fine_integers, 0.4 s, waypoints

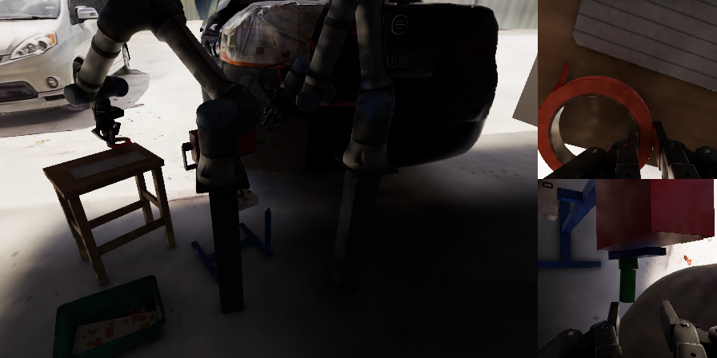R 368 24 637, 34 38 -86, 81 34 47, 36. L 523 713 546, 0 0 -100, -78 63 0, 16. Camera -888 276 1096, 85 -18 -49, -20 -98 0
36838,2376,63692,15652,25013,7986,3649,52273,71309,54637,-13510,28347,12,1605

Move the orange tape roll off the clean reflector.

36835,2386,63697,15652,25007,7977,3591,52962,70780,54323,-13570,28321,11,13
